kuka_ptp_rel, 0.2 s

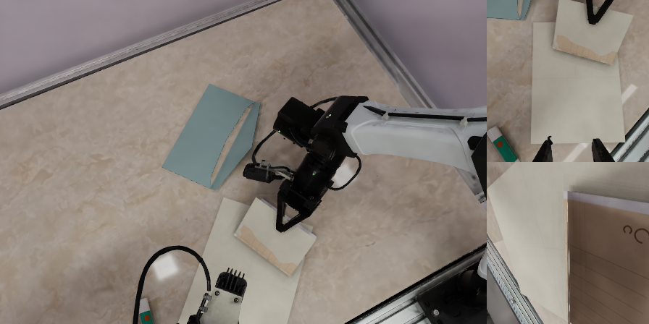R joints 26 115 71 -50 -49 -3, 252 -139 59, -36 66 -65, 27 -60 -76, 2. L joints -74 92 72 -39 -15 -25, 150 25 162, 39 -40 -83, -71 -70 1, 31. Camera 147 1 766, 32 -17 -93, -45 -90 1

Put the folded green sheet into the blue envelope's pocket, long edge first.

R: PTP_REL {A1 -0.03, A2 -1.80, A3 3.55, A4 -5.03, A5 -0.02, A6 -0.08}
R: GRIP(0.0)
L: GRIP(30.6)
